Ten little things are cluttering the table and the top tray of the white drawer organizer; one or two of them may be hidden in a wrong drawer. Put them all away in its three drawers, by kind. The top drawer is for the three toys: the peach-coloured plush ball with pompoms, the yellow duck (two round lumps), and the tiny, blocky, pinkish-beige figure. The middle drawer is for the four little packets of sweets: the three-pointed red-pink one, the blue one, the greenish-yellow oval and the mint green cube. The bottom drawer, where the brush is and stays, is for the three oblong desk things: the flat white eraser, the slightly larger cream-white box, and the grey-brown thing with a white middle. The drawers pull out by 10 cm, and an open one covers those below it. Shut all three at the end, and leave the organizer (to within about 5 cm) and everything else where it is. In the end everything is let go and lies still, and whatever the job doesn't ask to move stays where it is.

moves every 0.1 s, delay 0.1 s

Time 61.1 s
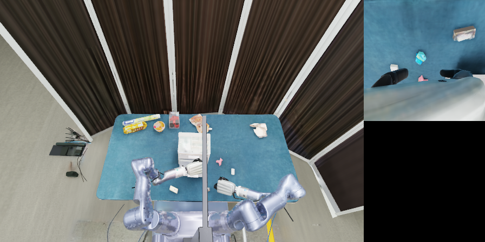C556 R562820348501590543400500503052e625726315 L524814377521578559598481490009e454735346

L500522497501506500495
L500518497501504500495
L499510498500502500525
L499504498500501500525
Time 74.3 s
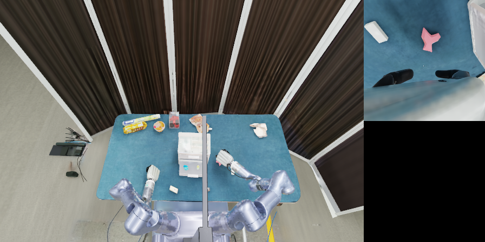C556 R572823396520591537415497553036e618735323 L442844369462591518541499591011e424754324

R504512518499505499500 L500494500
R505514523499504499500 L500490500
R504514522499504499500 L500489502
R502511517499503498500 L500491502
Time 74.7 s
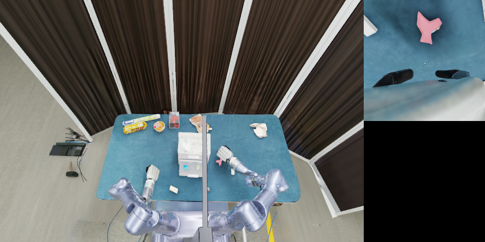C556 R575828404524591535419499558036e615739326 L442842369462591518542500591011e423753325

R500507510 L500494501
R499502505 L501491501
L501488501
L500488502
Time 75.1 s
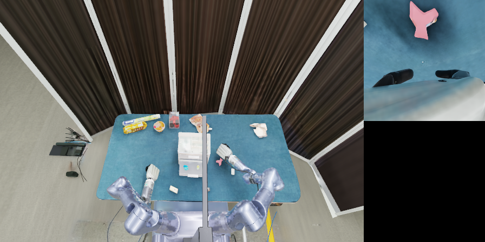C556 R575830407526591533420501560036e612741328 L442839369462591518542500591011e422751326

L500491501
L501492501
L501492502
L500492502
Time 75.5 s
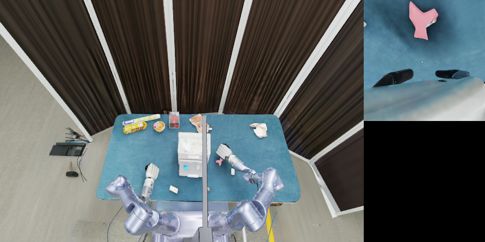C556 R575830407525591533420501560036e612741328 L442835369462591518542499591011e421748327

L500492501
L500495501
L501498502
hold
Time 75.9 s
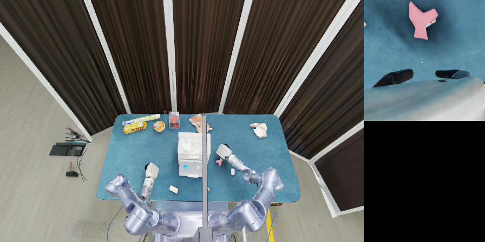C556 R575830407525591533420501560036e612741328 L442833369462591518541499591011e420746328

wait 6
L518487502500507498493
L536474504501515496493
L543469506501519495493
L543472505501519495493
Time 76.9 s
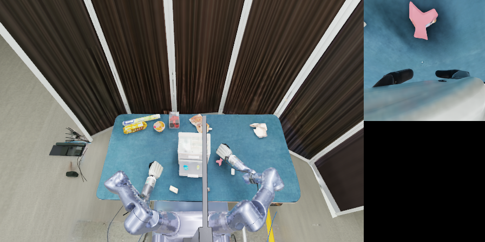C556 R575830407525591533420501560036e612741328 L454825370470592524557496582011e421740332

L538477504501516495493
L532481502500514496493
L529483502499512496493
L530484502499512496493
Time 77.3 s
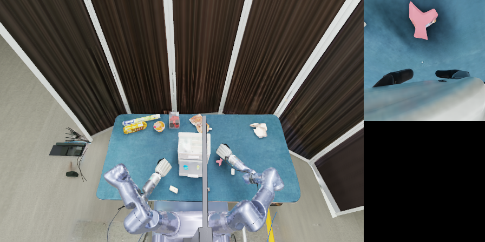C556 R575830407525591533420501560036e612741328 L469816372483594530572492569011e423731337

L532485501500513497493
L531486501500513497493
L531488500499513496493
L532488500499513497493
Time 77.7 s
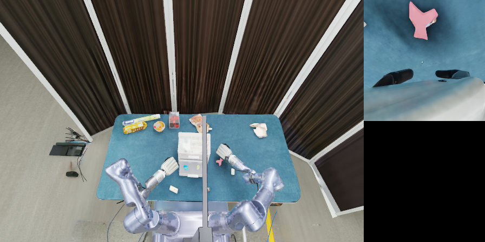C556 R575830407525591533420501560036e612741328 L480811372492595531582488556011e427724340

L531488501499513497493
L533489501499513497493
L533491500499513497493
L533492499499513497493
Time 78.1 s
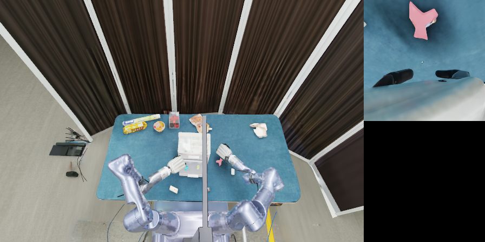C556 R575830407525591533420501560036e612741328 L494807372503596529590485541011e432718343

L532495499499513498493
L535497498499513497493
L534499497499512497493
L533504495498513497493
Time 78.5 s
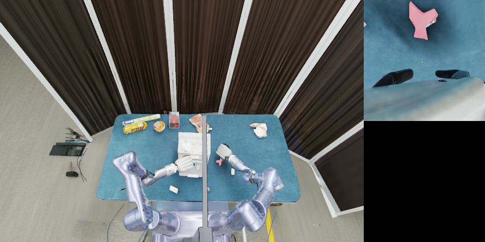C556 R575830407525591533420501560036e612741328 L510805372514596525596481522011e439716346

L534507494498514497493
L532509494499513498493
L528516493498513498493
L524524493497514498493
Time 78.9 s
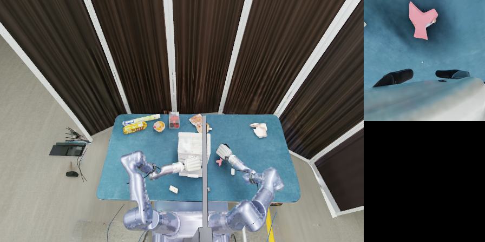C556 R575830407525591533420501560036e612741328 L521808370521596519597477507011e446719348

L513517494499509499493
L504516496500507499493
L501521499499508499493
L499523498499508500493
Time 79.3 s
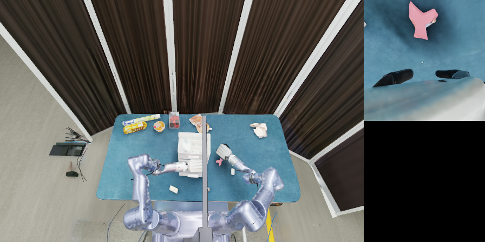C556 R575830407525591533420501560037e612741328 L527815369526596514597475495011e451728348

L499519497498507499493
L499511498499504499528
L499504497500502500528
L499500499500500500517
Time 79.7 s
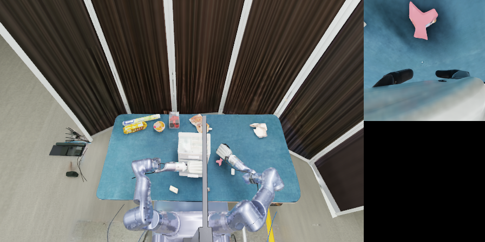C556 R575830407525591533420501560037e612741328 L527821369527596510596474488020e454736346

L499500500500500500505
hold
hold
hold
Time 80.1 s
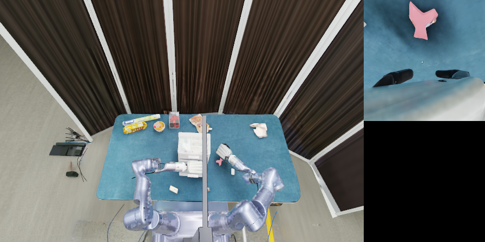C556 R575830407525591533420501560037e612741328 L527821369527596510596474488028e453735346

L499492499
L499484499
L501473503
L501468503
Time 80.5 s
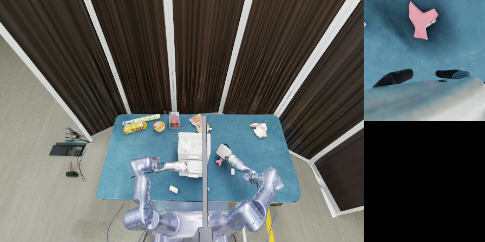C556 R575830407525591533420501560037e612741328 L526817368527596510596474488028e453731347

L501479503
L500494502e495494500
Le495500500
hold
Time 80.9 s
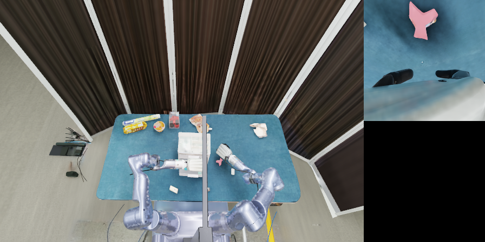C556 R575830407525591533420501560037e612741328 L526810368528596510596474488028e452724348

hold
hold
R494508489
R488516478
R488517477
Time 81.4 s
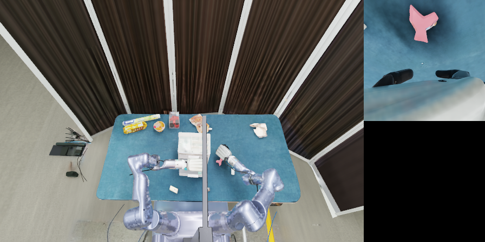C556 R573832405526590534419501559037e612743327 L526810369527596510596474488028e451724348

R492515484 L487497494500500500506
R493515486 L474494488500500500506
R495513488 L476495490
R498511493 L476497490500500500506
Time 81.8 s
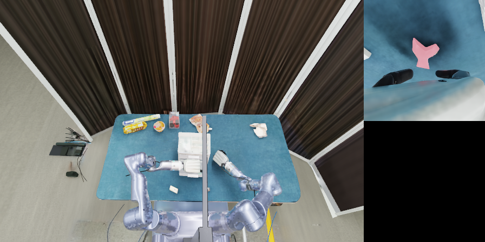C556 R569839397525591533420501559037e611749323 L519809365527596510596474488031e446722348

R500511496501501501500 L471498487500500500506
R499510496 L476500490
R499508497 L476501490500500500506
R500507500 L471502487500500500505
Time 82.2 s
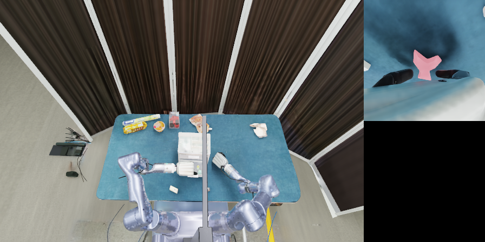C556 R569842396525591534420499560037e609752322 L510808361527596510596474488034e440720346

R500506499 L476503490
R499503499500500499484 L477503490500500500506
R499501500500500500484 L471505488501500499506
R500500500500500501493 L475506490500500500505
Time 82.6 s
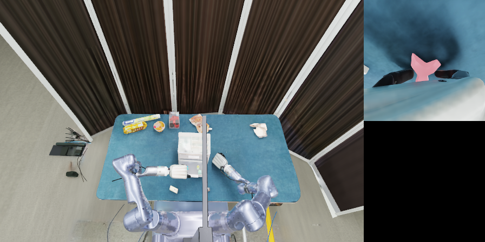C556 R569844396525591534420500560030e608754322 L499809357527596510596474488037e434721344

L477507490500500500506
L472508488500500500506
L476508489500500500505
R500501500 L478508490500500500506
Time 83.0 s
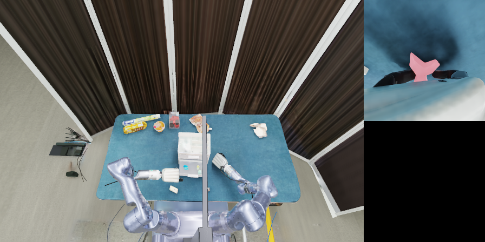C556 R569844396525591534420499560025e608754322 L488813353527596510596474488040e428724341

R500503500 L474511488500500500506
R500503500 L478511489
R499502500500500500476 L479511489499501499505
R499501500500500500476 L477513489500501499505
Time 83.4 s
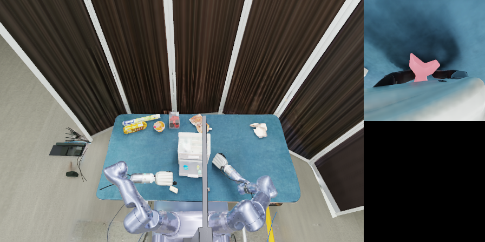C556 R569845396525591534420499560014e608755322 L478817349527596511596475488043e423729338

L480512489
L492505493
L499501498
L500500500
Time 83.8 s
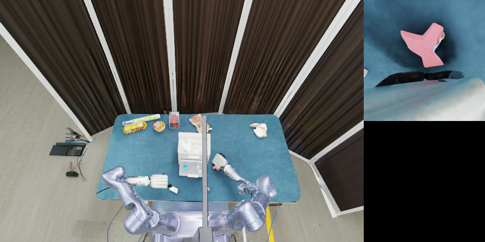C556 R569845396525591534420500560000e607755322 L472820346527596511596474488044e420734334

hold
hold
hold
R500489500
R500477500
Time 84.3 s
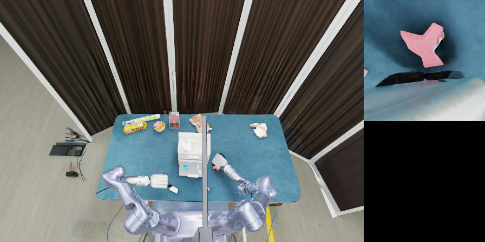C556 R568845396525591534420500560000e608754322 L472820346527596511596474488044e420734334

R509476505
R516480507
R525478513500500499537
R531474519500500500537
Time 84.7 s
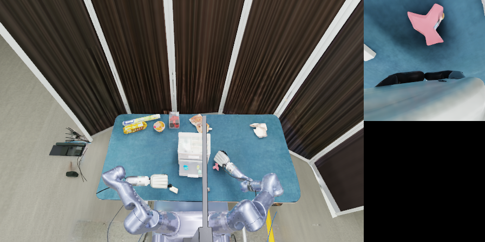C556 R572836398524591533420499560006e613746323 L472820346527596510596474487044e420734334

R529480517501500498540
R518488511501499498531
R510493506500499499518
R509494506501499499507
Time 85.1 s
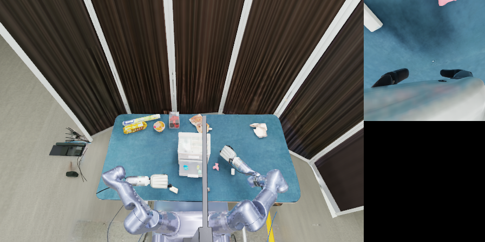C556 R581829404525591533420499560055e615739325 L472820346527596510596474487044e420734334

R508495504
R507496503
R506496504
R505496503
